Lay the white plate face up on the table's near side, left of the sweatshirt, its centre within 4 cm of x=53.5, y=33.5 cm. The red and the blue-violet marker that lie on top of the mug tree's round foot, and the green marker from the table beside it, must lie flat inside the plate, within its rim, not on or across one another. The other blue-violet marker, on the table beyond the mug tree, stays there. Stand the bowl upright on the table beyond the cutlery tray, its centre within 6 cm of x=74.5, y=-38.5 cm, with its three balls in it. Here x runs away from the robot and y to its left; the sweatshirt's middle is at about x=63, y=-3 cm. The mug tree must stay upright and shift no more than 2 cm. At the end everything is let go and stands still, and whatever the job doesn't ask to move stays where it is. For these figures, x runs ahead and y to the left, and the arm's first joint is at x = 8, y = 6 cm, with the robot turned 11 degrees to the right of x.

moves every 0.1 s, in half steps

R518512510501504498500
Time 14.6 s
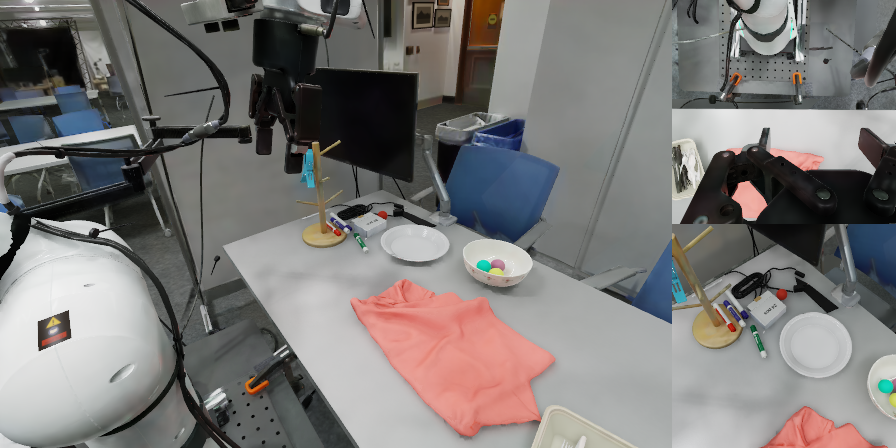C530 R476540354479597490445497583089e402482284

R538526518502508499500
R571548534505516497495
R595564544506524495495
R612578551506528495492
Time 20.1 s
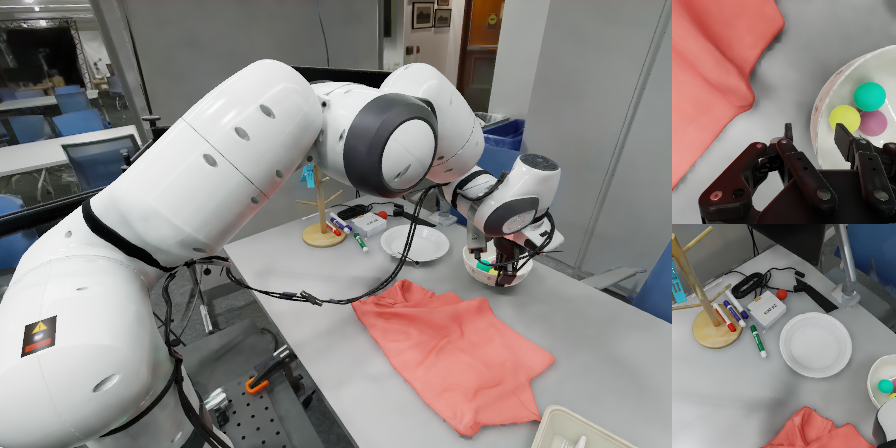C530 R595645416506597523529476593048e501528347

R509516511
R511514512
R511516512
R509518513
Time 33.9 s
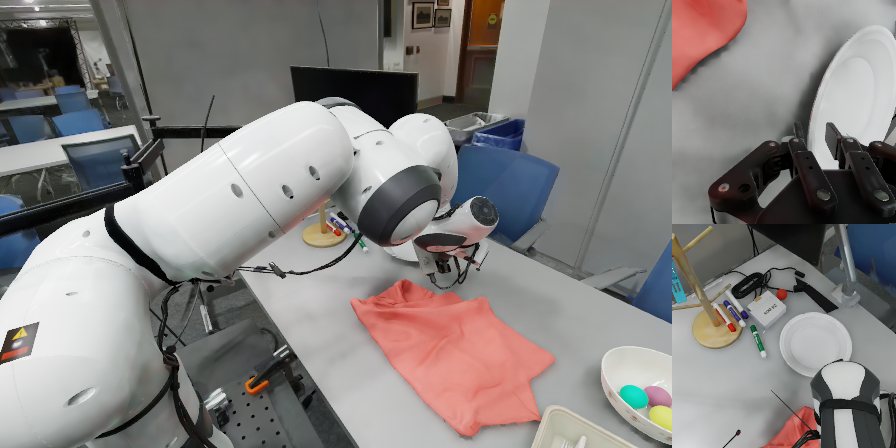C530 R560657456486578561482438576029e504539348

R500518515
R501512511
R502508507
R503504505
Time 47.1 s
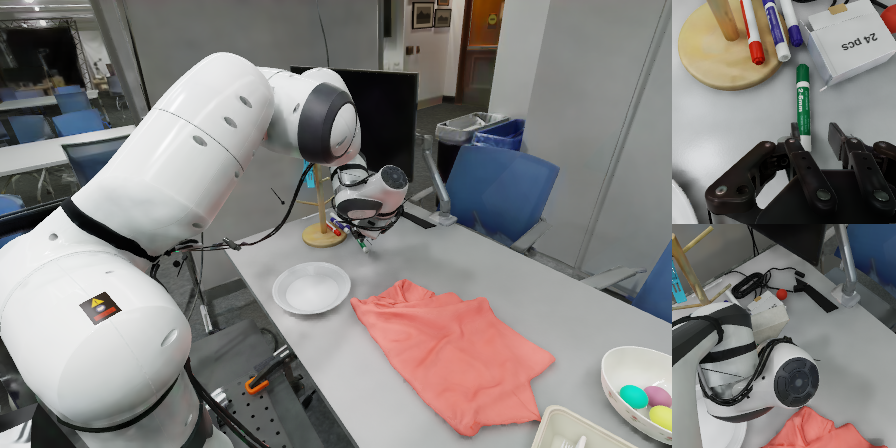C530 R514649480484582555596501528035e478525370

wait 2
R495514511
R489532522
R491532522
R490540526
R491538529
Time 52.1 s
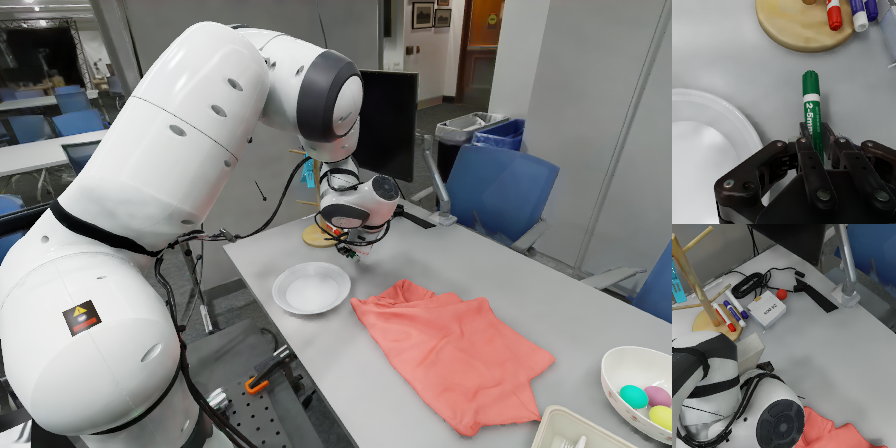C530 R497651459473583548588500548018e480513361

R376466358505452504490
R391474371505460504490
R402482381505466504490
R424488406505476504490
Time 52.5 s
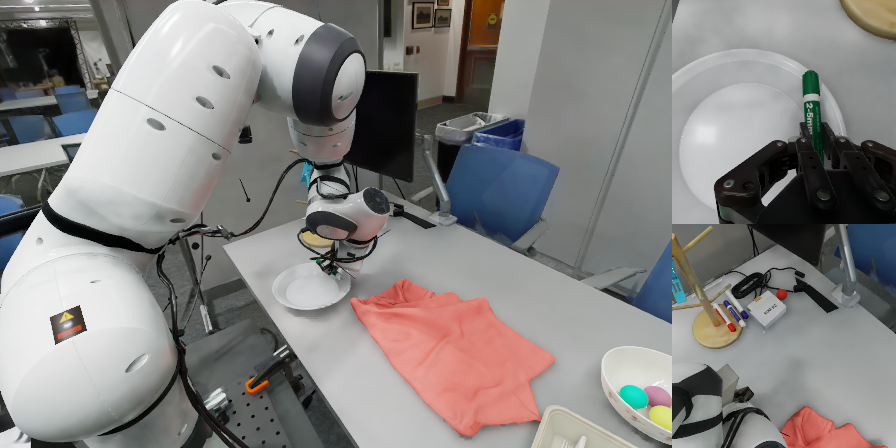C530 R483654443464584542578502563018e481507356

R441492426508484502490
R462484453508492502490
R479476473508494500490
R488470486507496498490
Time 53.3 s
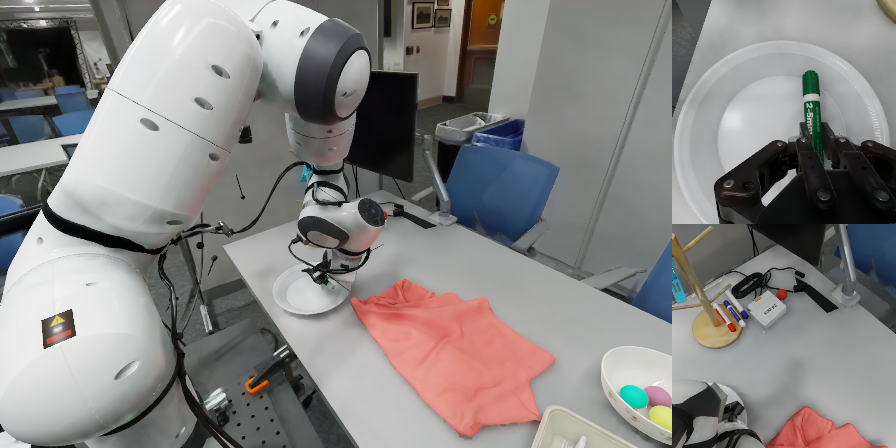C530 R478655436461582542575502566018e482505353

R497478491
R498486493
R499494498
hold
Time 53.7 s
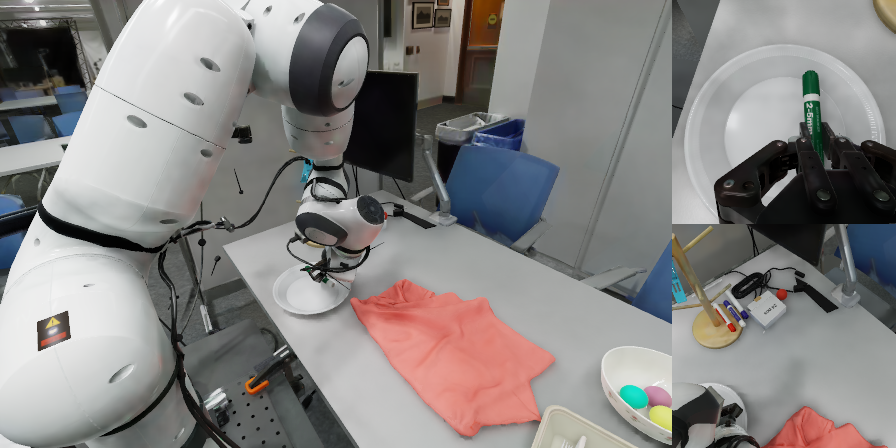C530 R478652435462582543574500567018e481503351

R497504503
R499504504
R501504504
R501504504
R501504504
R501504504
R501504504
R501504504
R501504504
R501504504
R501504504
R501504504
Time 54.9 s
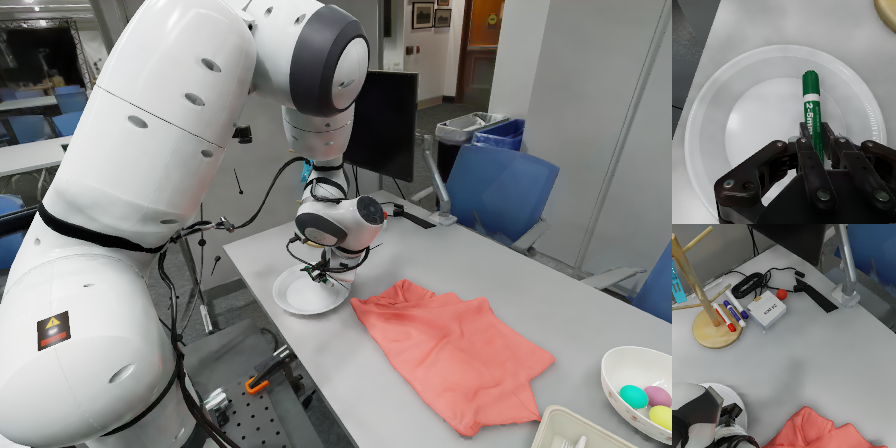C530 R477652435461582543574500567018e481503351

hold
hold
hold
hold
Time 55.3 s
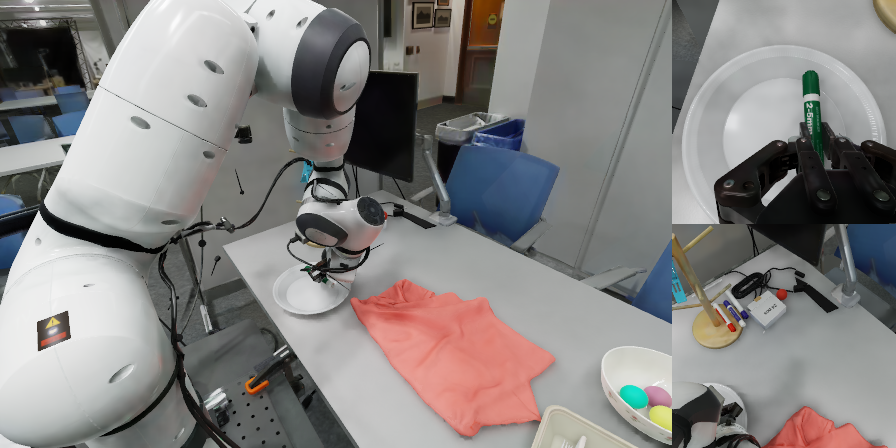C530 R477653435461581543574500567018e482504352

hold
R501508498
R502518501
R502518501
R504522501
R506522502
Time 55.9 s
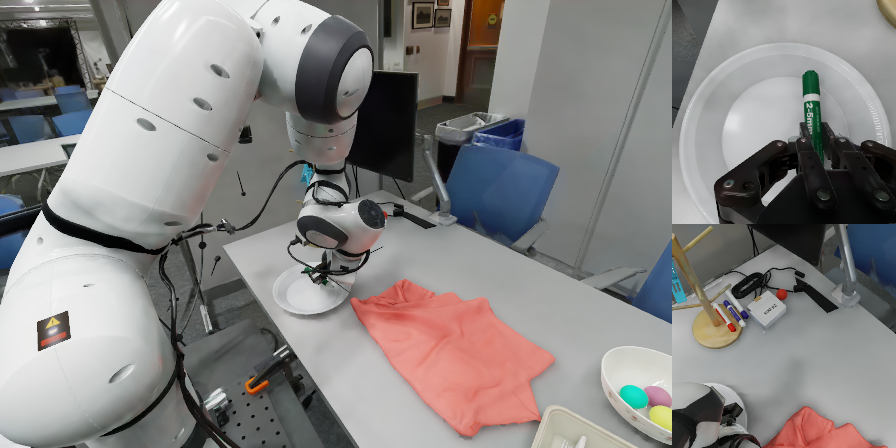C530 R477655435460581543574501567018e483505352

R508524502
R506518502
R506520502
R506520502
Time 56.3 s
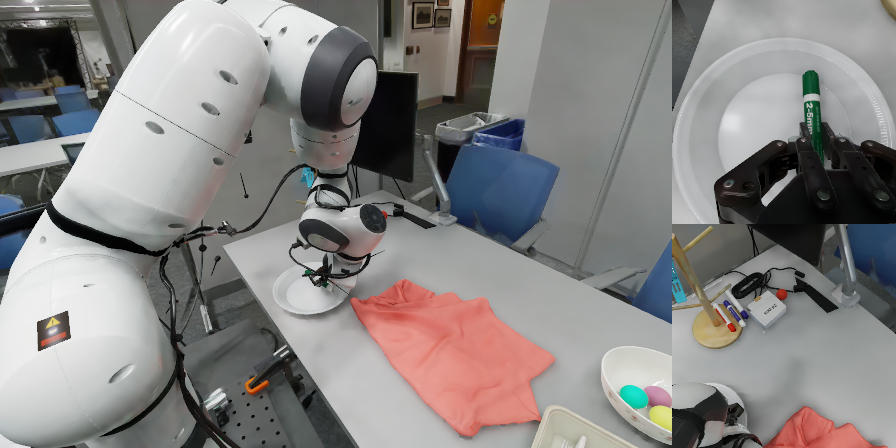C530 R477657436460581543574501567018e484507353

R508520502
R508516502
R508512502
R506508500497502495514
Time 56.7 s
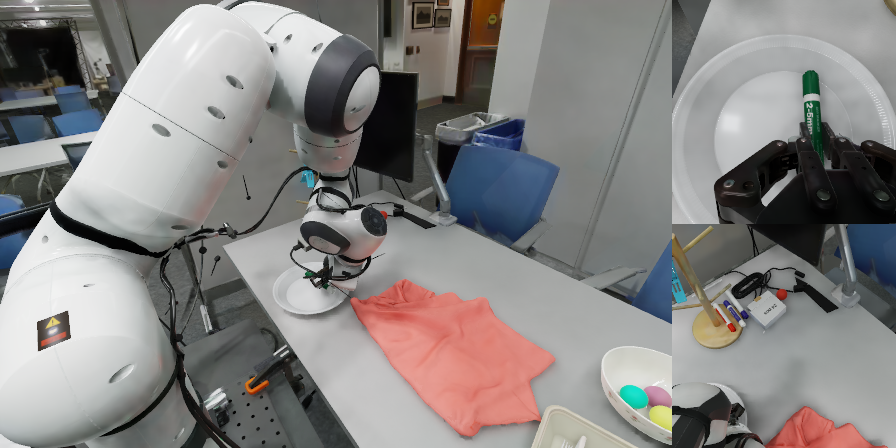C530 R477658436459581543574501567018e485509354

R506506500497502495513
R504504499497502495513
R502504499499502498505
hold
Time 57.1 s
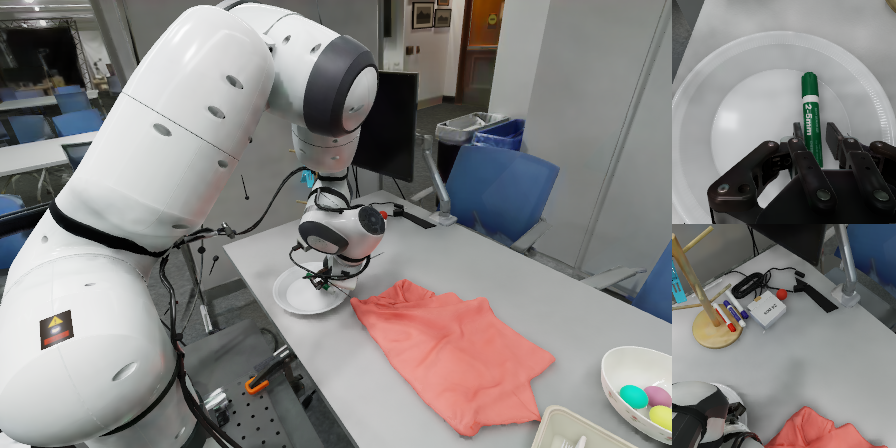C530 R478659436461582543574500567030e484509354

hold
hold
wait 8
R503478497
R506456495
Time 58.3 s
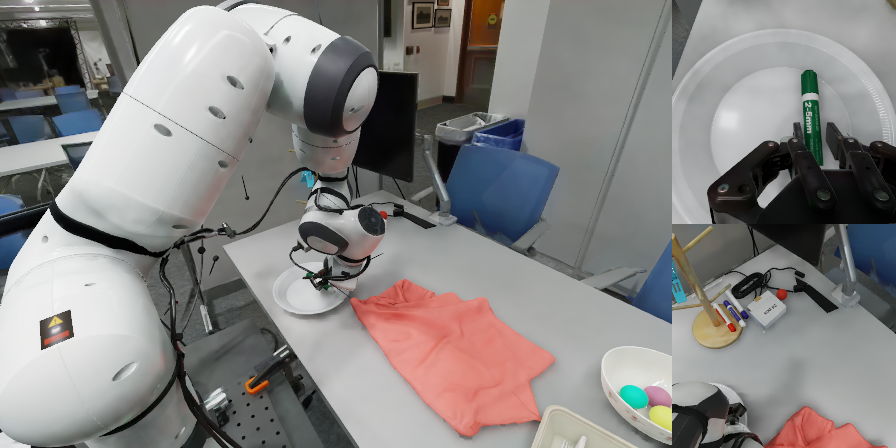C530 R478659436462582543575500567030e484509355

R511426503
R515398513501502502500
R520406546502508507500
R524426574503512509500
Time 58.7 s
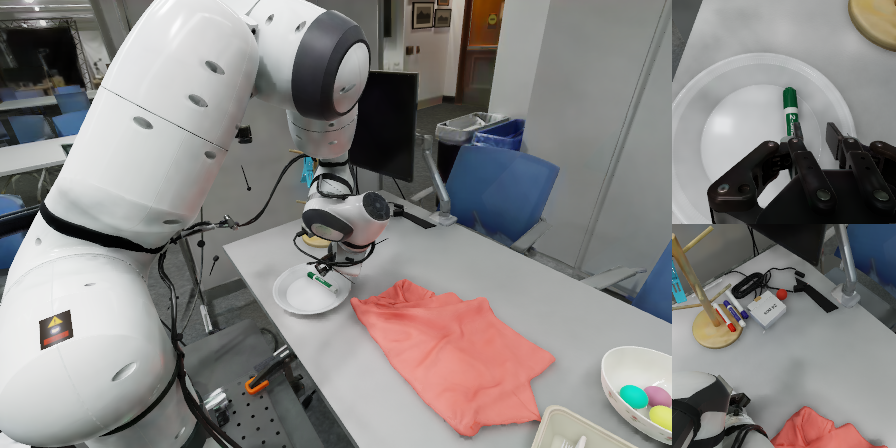C530 R483649442463580547577498564030e482504353

R524456599505514510500
R527480619505514512500
R527496632505516512500
R531508639505516512500
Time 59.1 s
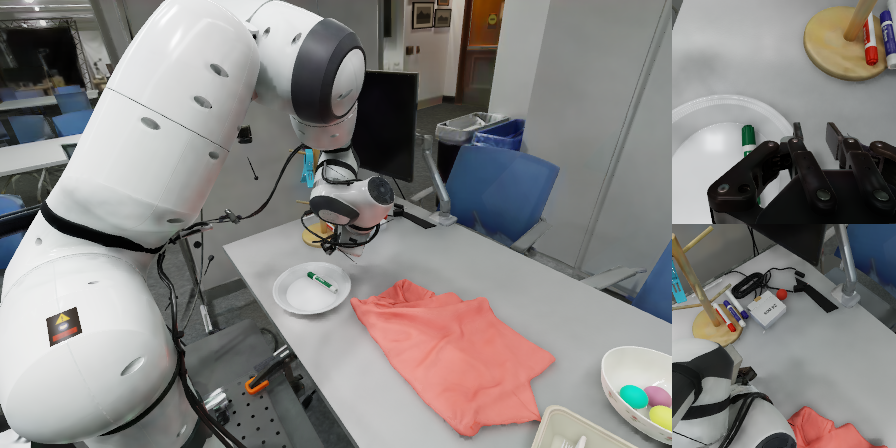C530 R488643459465576554582497557030e481507356

R529514638505514512500
R528518636505512512500
R524520628503510509500
R519522625502508509500
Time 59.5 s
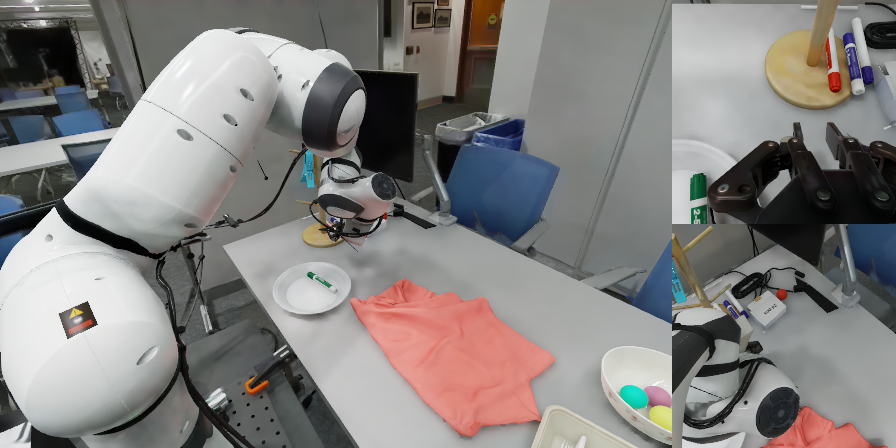C530 R492643475467573559586498551030e481516362

R511524616500504508500
R506526611498502506500
R501526592
R500524575
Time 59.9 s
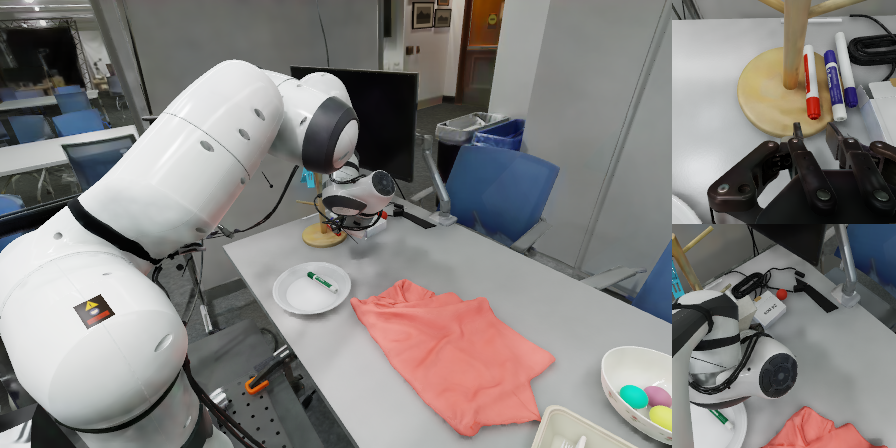C530 R494646490467572561587498549030e479526370

R499518550
R500512529
R500508515495498503500
R498504508494498505500
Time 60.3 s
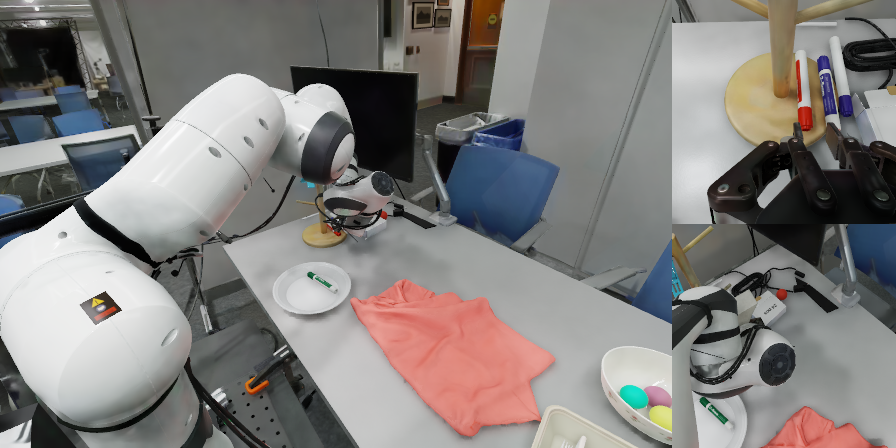C530 R494648496467571562587498549030e477532373

R495504503494498505500
R493504502494498505500
R493504502
R494502500
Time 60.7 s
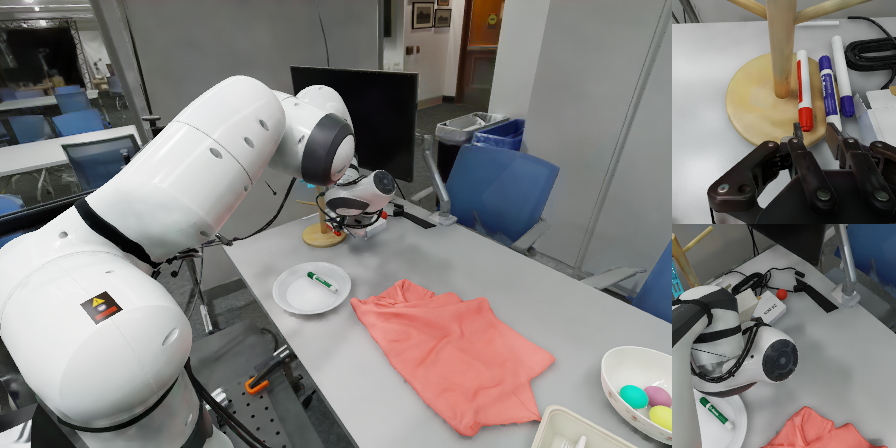C530 R494648497466572561587500550030e477533373

R496502501
hold
hold
hold
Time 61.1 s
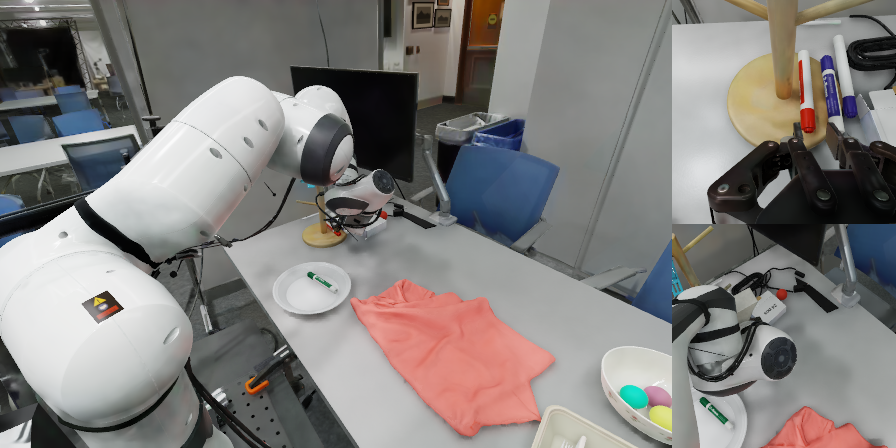C530 R493648497465572560587501549030e477533374

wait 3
R492512512
R486524525
R486524525
R485530529
R487528529
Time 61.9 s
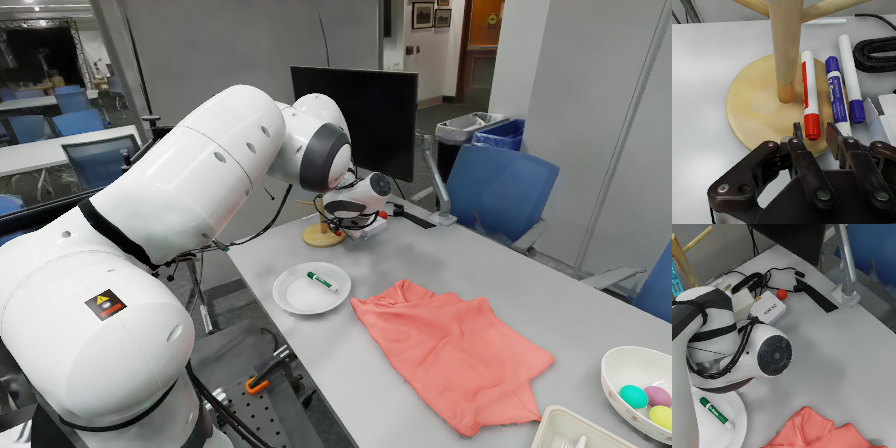C530 R491651500465572560587501550030e476537375

R491526529
R492524527
R496516520
R499514518
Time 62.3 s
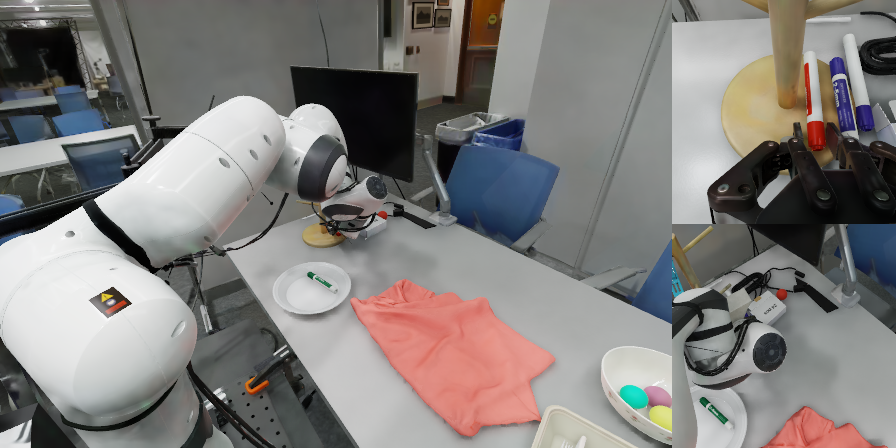C530 R489655502465572560587501550030e474541377

R499512516
R499512518
R497514518
R495516517
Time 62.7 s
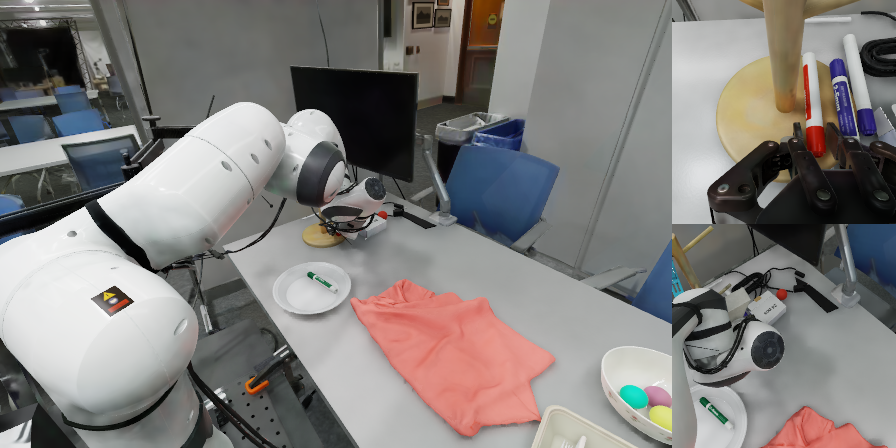C530 R488656504465572560587501550030e473544378

R498512514
R499508510
R501506504
R501506502
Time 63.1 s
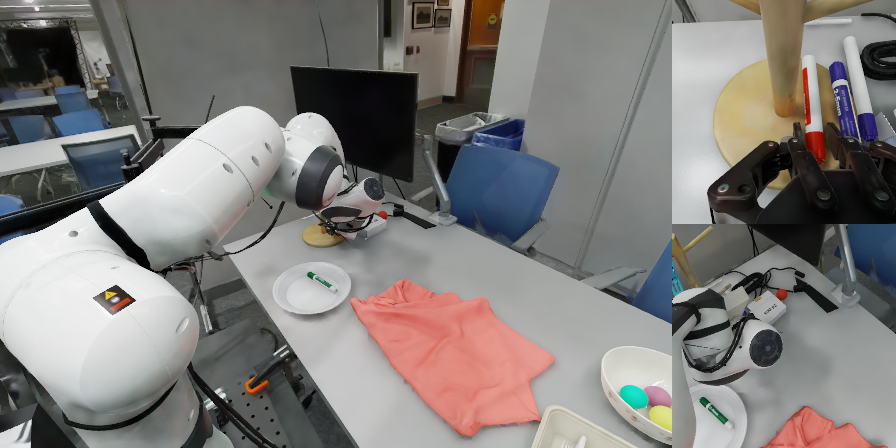C530 R488657506465572560587501550030e472546378

R502506501499498498470
R502506501499498498470
R500508500498500499473
R501508498500500500482
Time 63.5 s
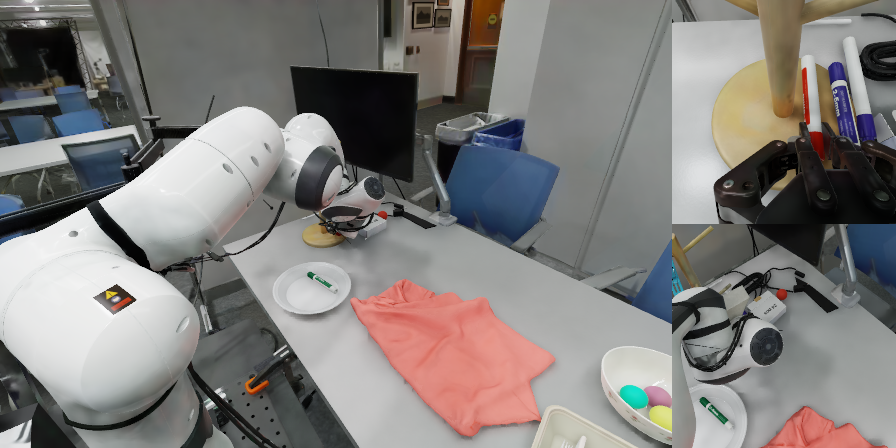C530 R488656506465572560587501550018e472546379

R501508498500500500482
R499508498500500500482
R499508498
R499508498
R499508498
R499508498
R499508498
R499508498
R499508498
R499508498
R499508498
R499508498
R499508498
R499508498
R507496485
R514484473
R526470456
R536456438
R546444405
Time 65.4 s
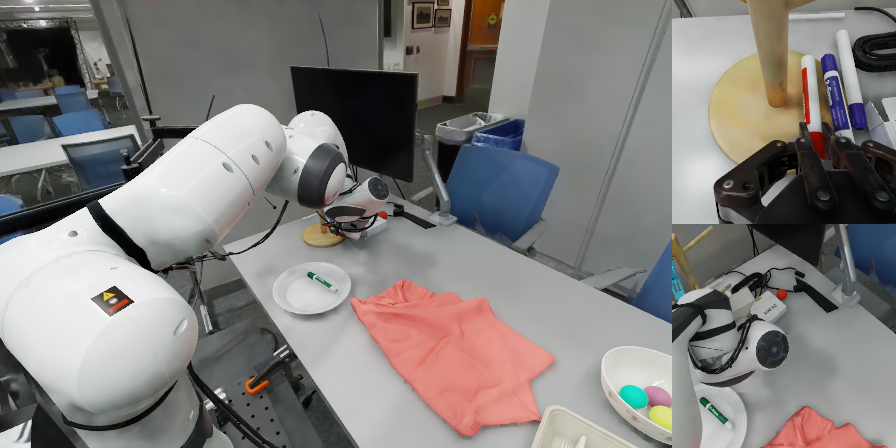C530 R492656503466573560587501549018e475543377

R547432380
R521432356504492501490
R492434339504488501490
R454444329504484501490
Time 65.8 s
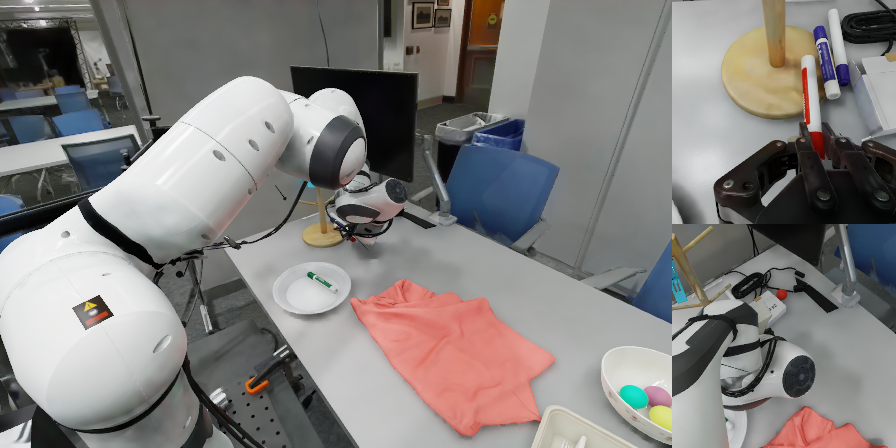C530 R500652486465572559587501550018e482531369

R428452325502482501490
R416456324502480499490
R413460325501480496490
R417460324502480494490
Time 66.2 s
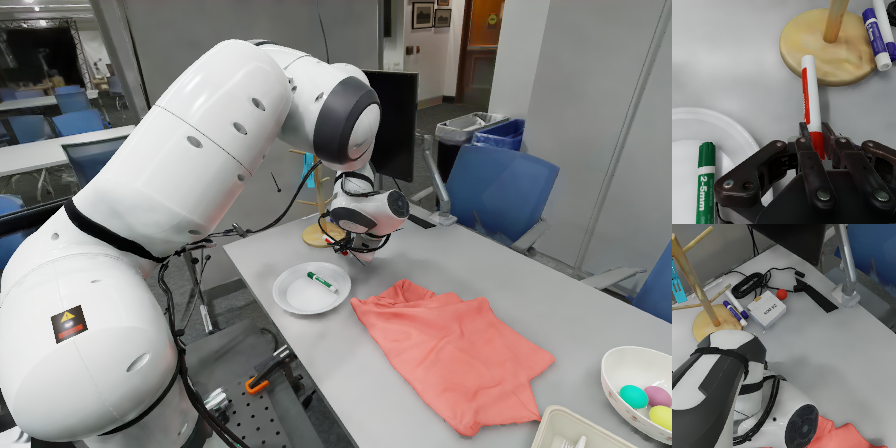C530 R491651465458571556582503557018e486518360

R421460326502482494490
R426464329504482493490
R430468332504484493490
R438480347504486493490
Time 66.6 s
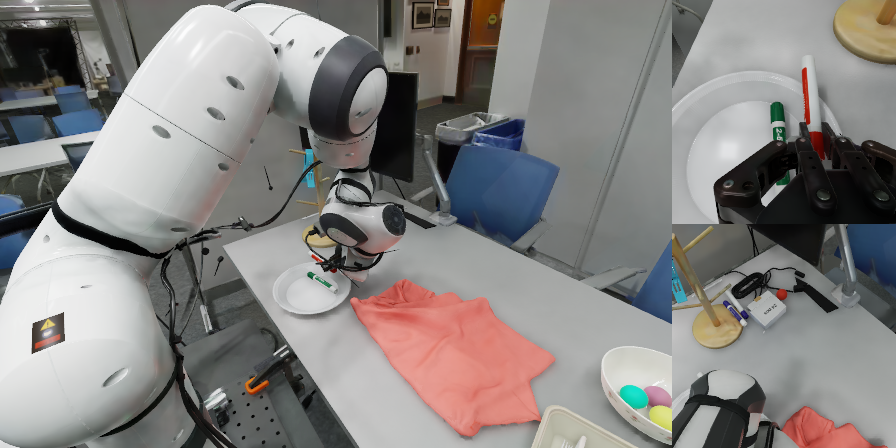C530 R483651443454571553577503563018e487509351

R446490360504488495490
R460498390504492495490
R469500415504494495490
R478490447506496495490
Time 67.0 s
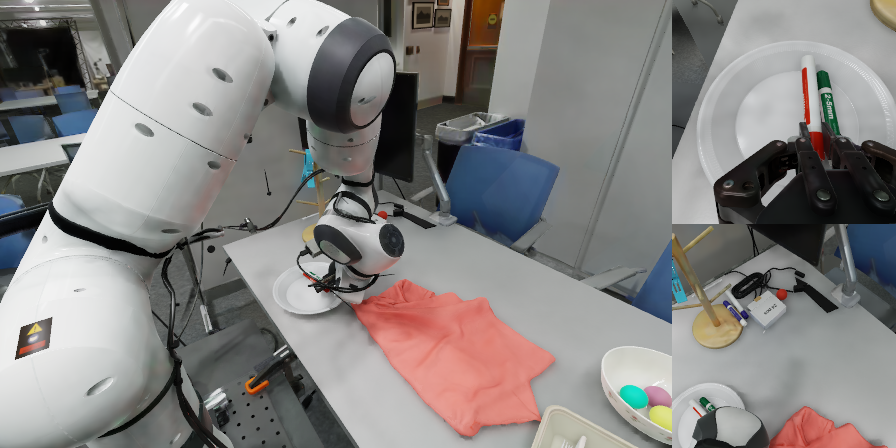C530 R478655428452572550575504566018e488506347

R484482470506496494490
R488476484506498494490
R489474488506498494490
R489476488506498494490
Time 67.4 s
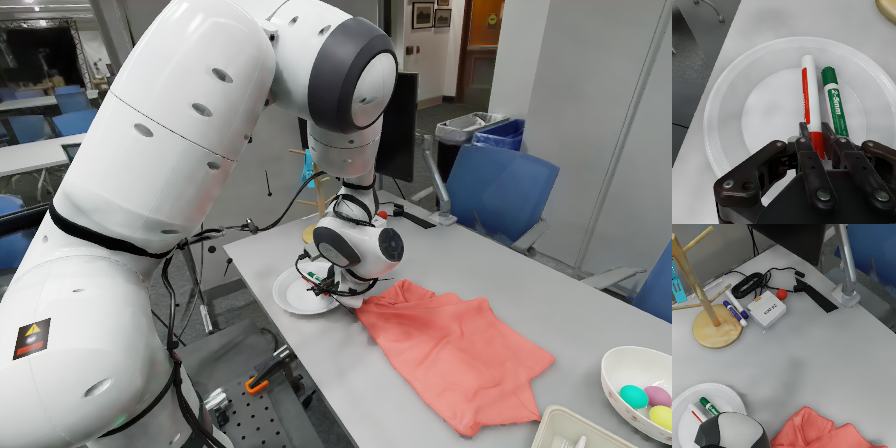C530 R478655427452572551575504566018e489506346

R490476486504498495490
R494478486504498495490
R498484487
R500490492
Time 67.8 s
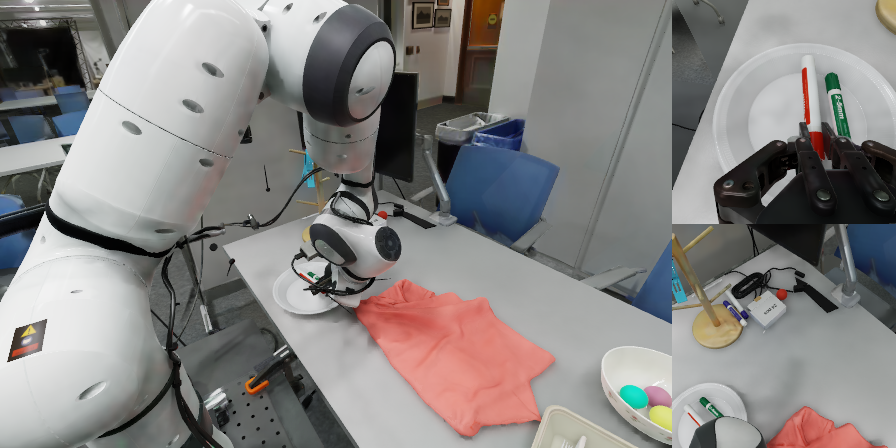C530 R476652426453571552575501567018e488504345

R501496496
hold
R501504502
R501506504
R501506504
R501506504
R501506504
R501506504
R501506504
R501506504
R501504504
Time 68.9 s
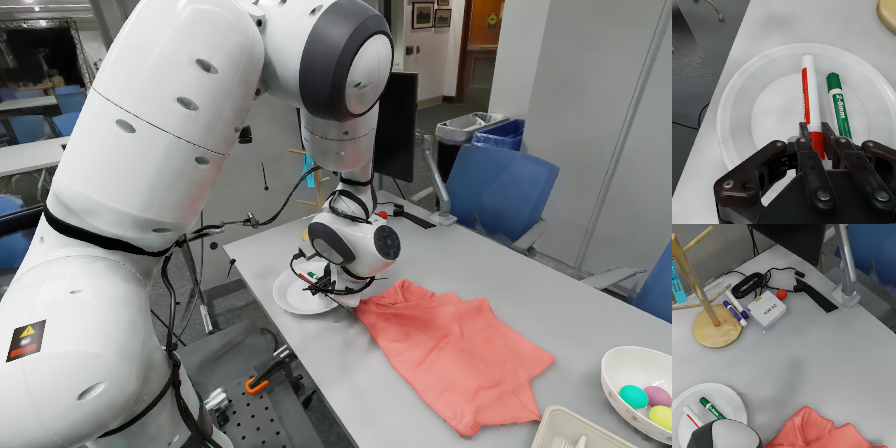C530 R476652425453572552574500567018e487502344

R501504504
R501502502
hold
hold
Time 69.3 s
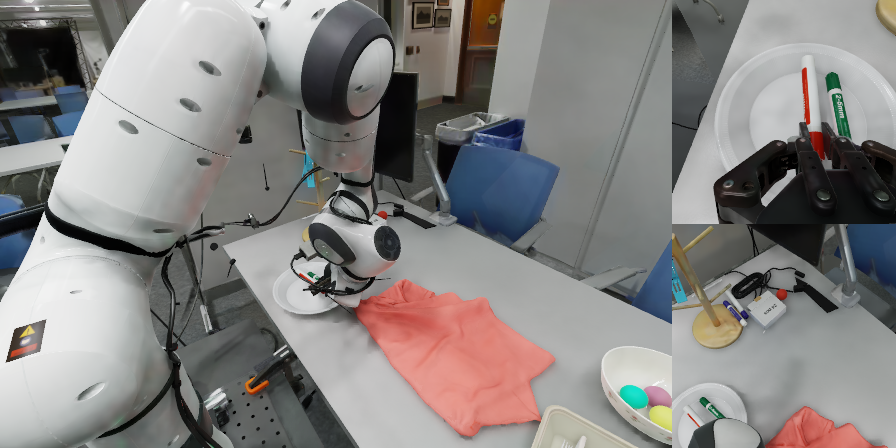C530 R476652425453571552575500567018e488503344

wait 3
R500510500
R500518500
R500518500
R500522500
R502522499
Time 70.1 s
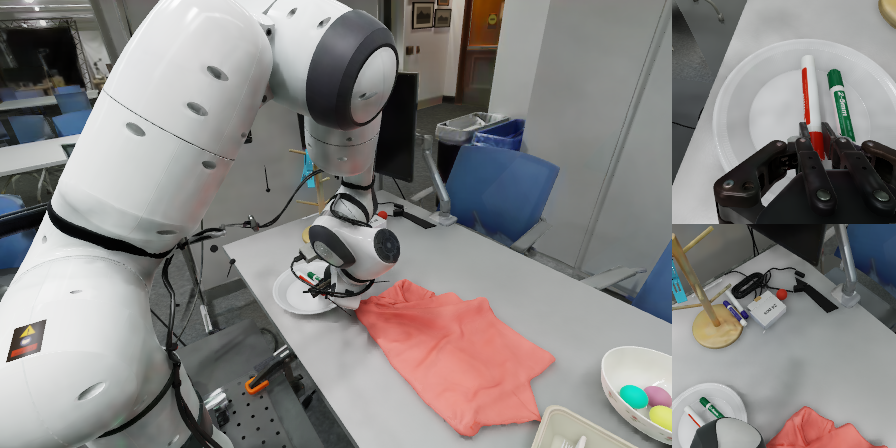C530 R476654425453572552575501567018e489505345

R504524499
R504518499
R504518499
R504518499
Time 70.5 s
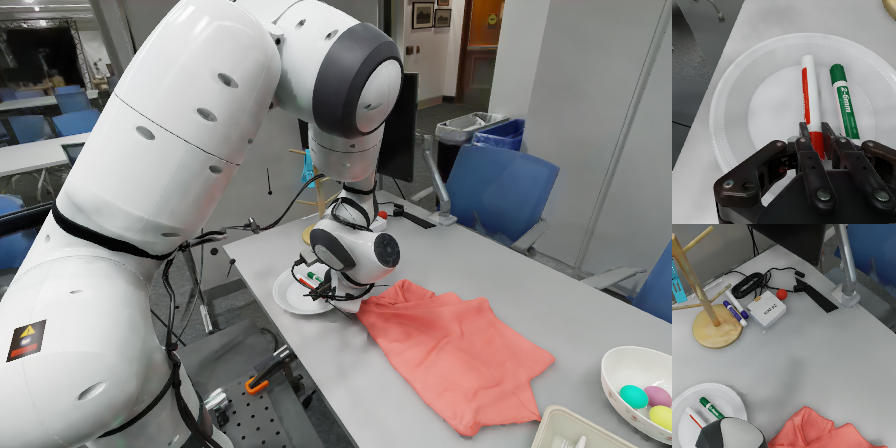C530 R476657425453572552574501567018e490507346

R504518499
R504516499
R504510499
R504506499501500498514
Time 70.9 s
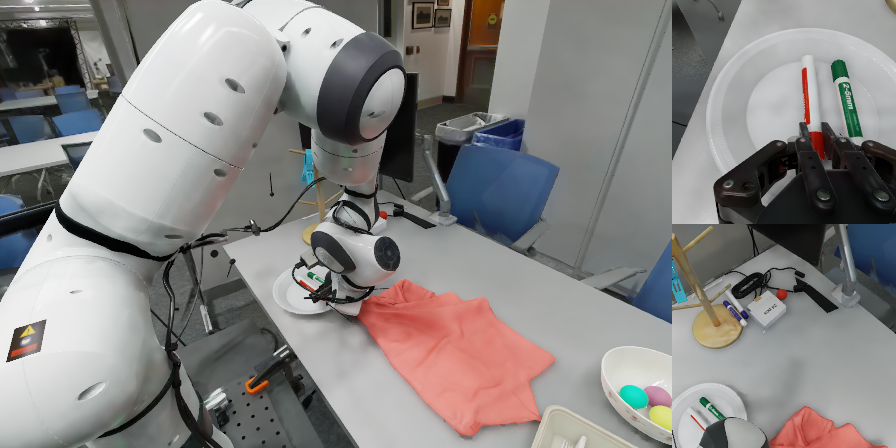C530 R476658425453572552574501567018e491508346

R504504499501500498510
R504502499501500498510
R504502499
R502502499
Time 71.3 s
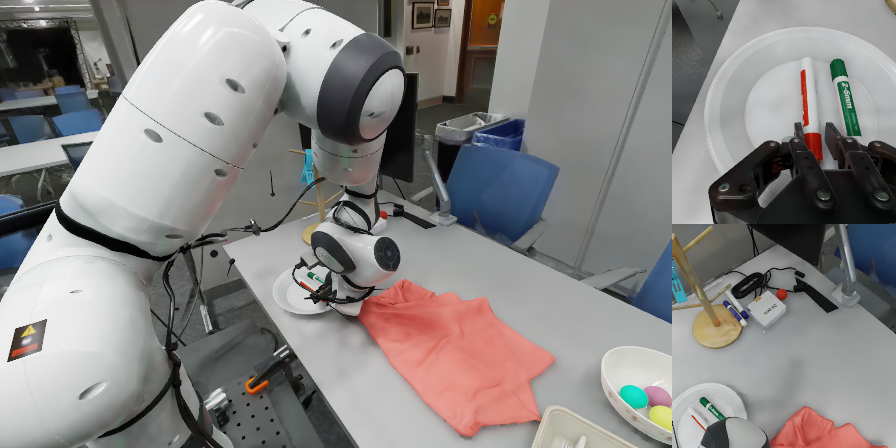C530 R476659425453572552574500567028e491509346

hold
hold
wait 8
R503474497
R507450492
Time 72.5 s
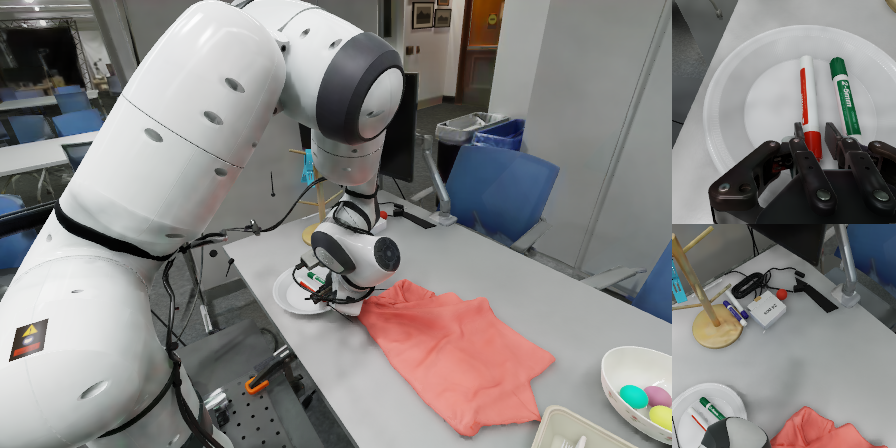C530 R477659426454572552574500567028e490508346

R514420508500502500500
R521396521502504501500
R526410560502508501500
R527436592502508501500
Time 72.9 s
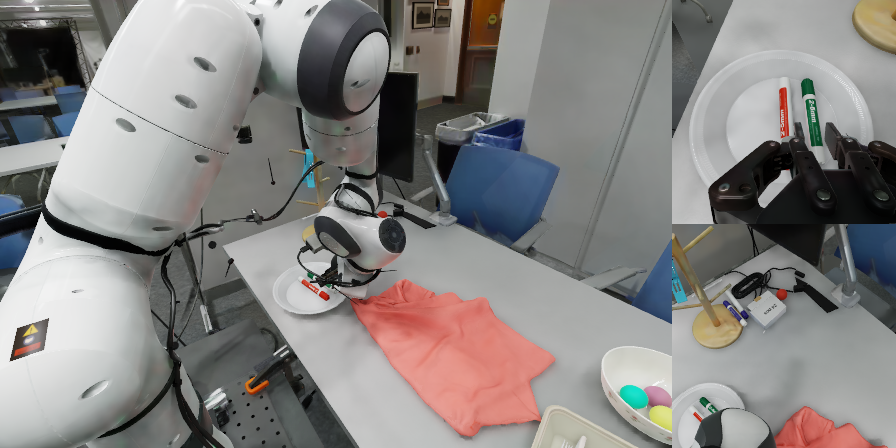C530 R483648432457571556576496564028e486502345

R526464621502510501500
R528486640504510501500
R537502647504512499500
R547516648502514499500
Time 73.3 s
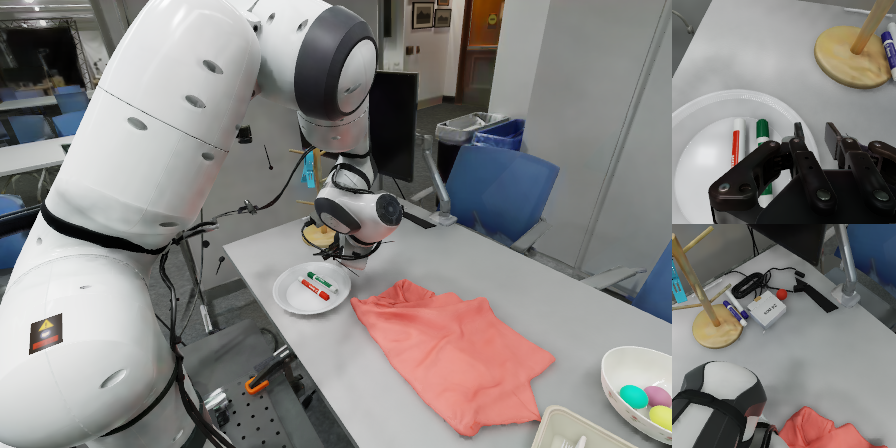C530 R486641453461569561579491561028e484505351

R553524650502516499500
R554526652502516499500
R552526652502514499500
R553526650502514499500
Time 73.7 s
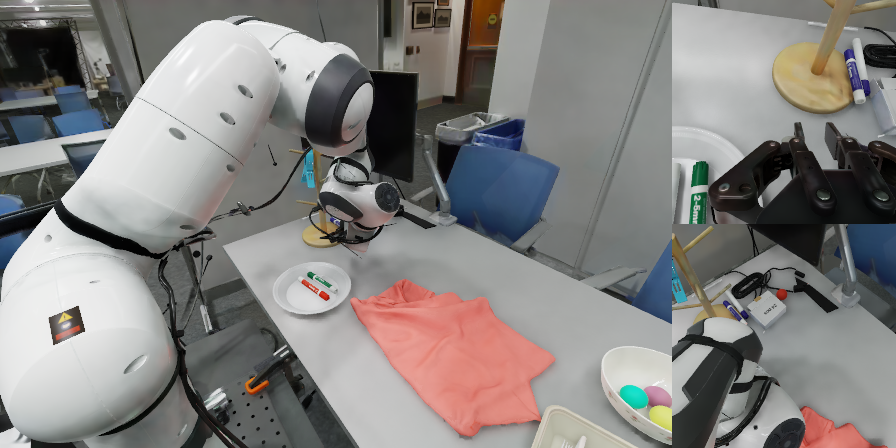C530 R492641474465567566582488556028e483515360

R546530644501514498500
R544534637501512498500
R536540628498510499500
R532542621498508499500
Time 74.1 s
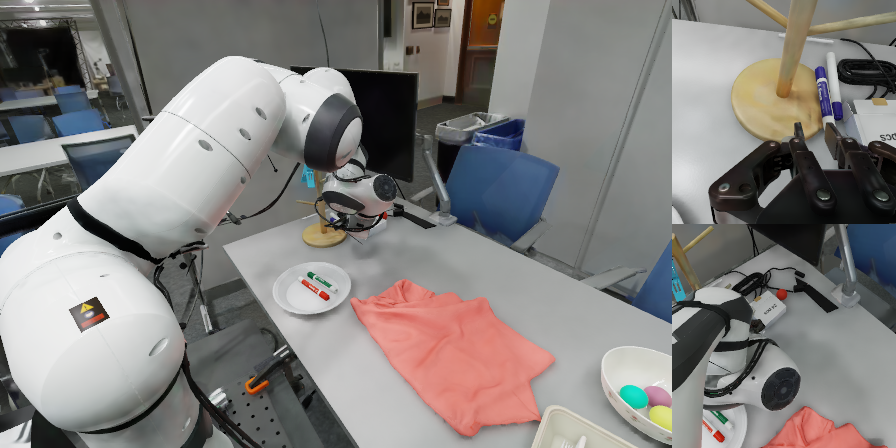C530 R496642494469566568584486552028e480526369

R526542600498508501500
R521540582498506501500
R518534551
R518526529
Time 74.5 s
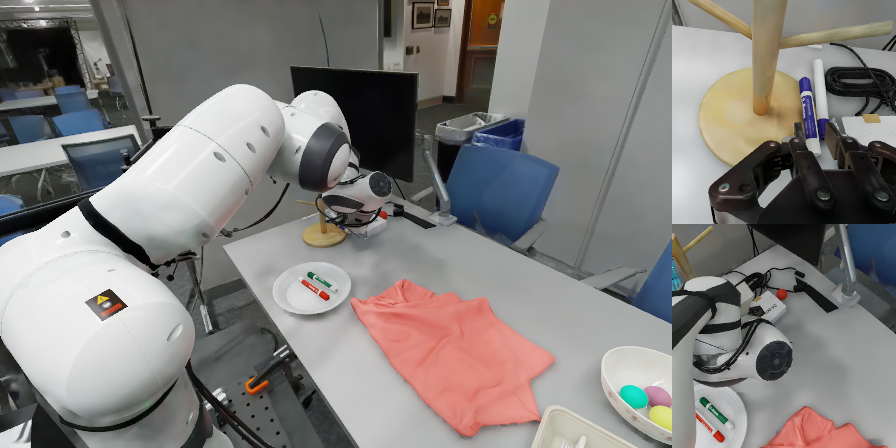C530 R496645505471566569585484551028e476536375

R517520512
R516516503496502505500
R513514498496502505500
R511514497496502505500
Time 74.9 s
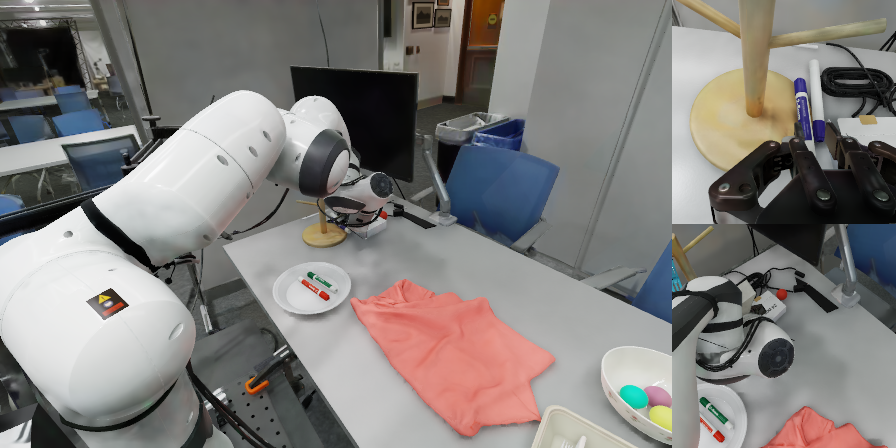C530 R498646507471566569585484550028e475539376

R509514497496502505500
R506510495
R505506497
hold
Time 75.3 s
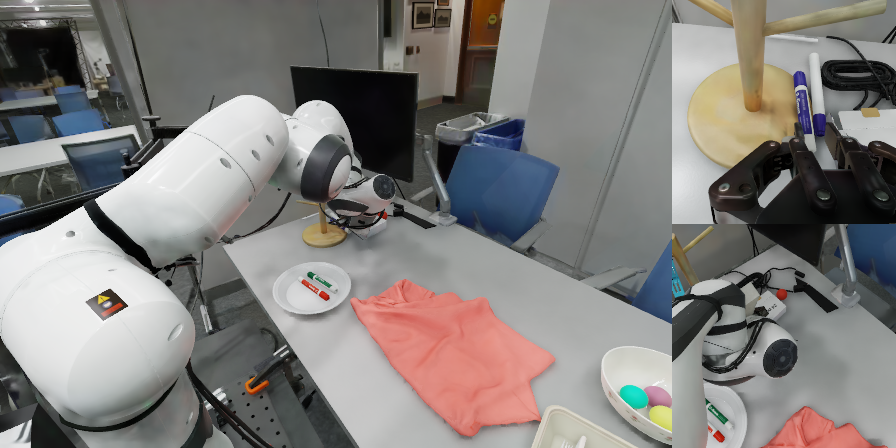C530 R499648506471567569586486550028e476541376

hold
R498496501
R496496501
R496498499
R496498499
R496498499
R496498499
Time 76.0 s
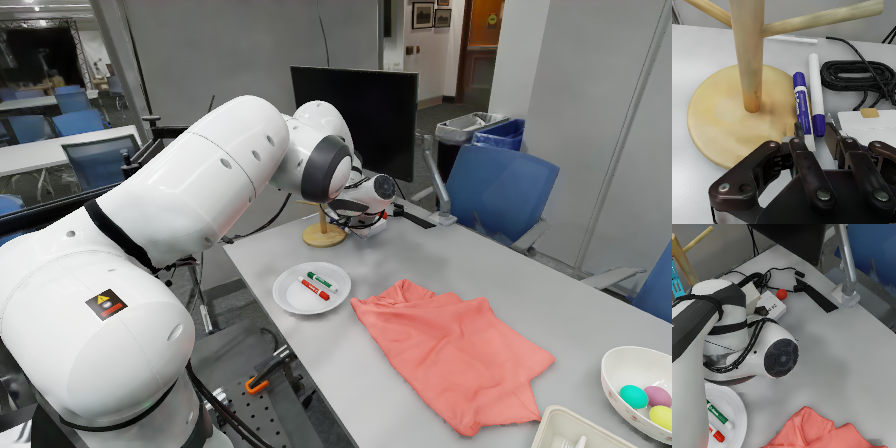C530 R499648506470566569586487550028e476541376

hold
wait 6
R493512510501496498500
R487524523501494496500
R486524525501496496500
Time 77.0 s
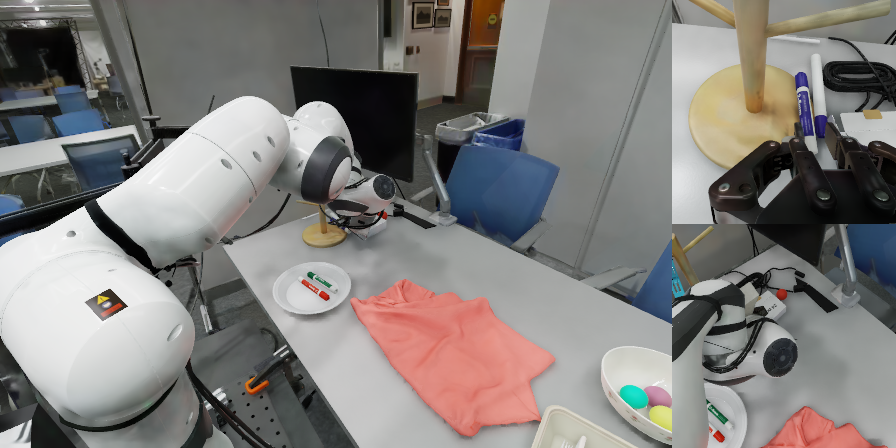C530 R498648506470567568585486551028e476542376

R485530535501496496500
R488532540503496497500
R492532541
R495530538502498499500
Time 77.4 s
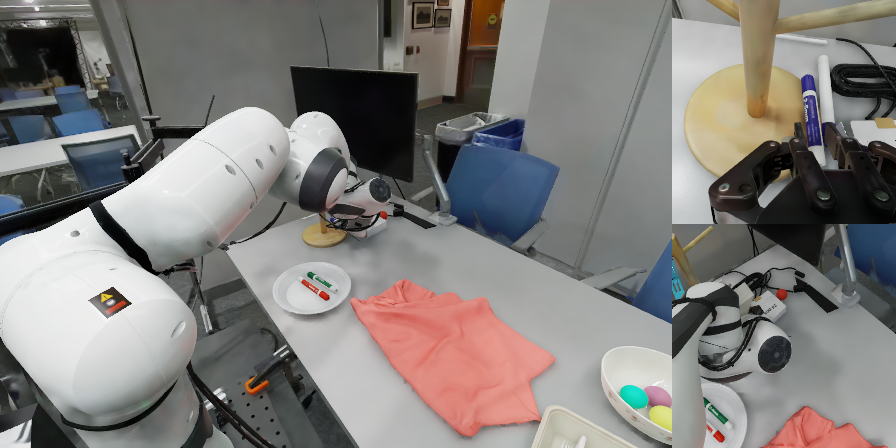C530 R495652510469566568584485553028e474546378

R497522530
R500518529501498498500
R498516527
R498518529
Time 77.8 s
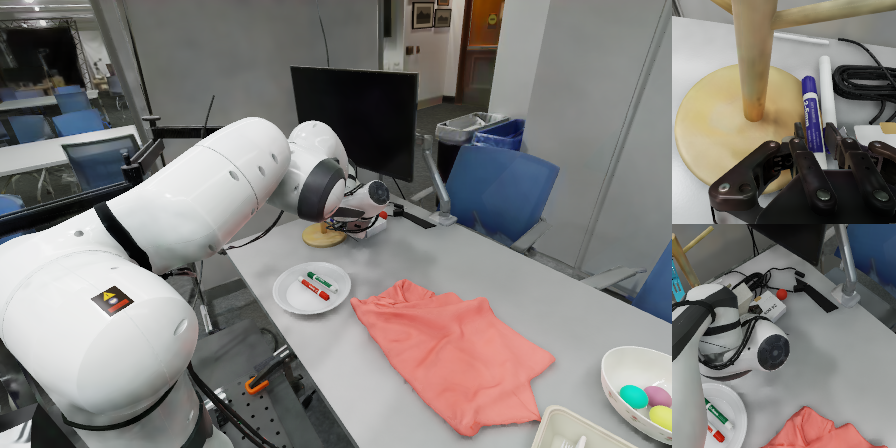C530 R494654512469566568583484553028e473551379

R496520528501498498500
R494520527
R497518522
R499514518
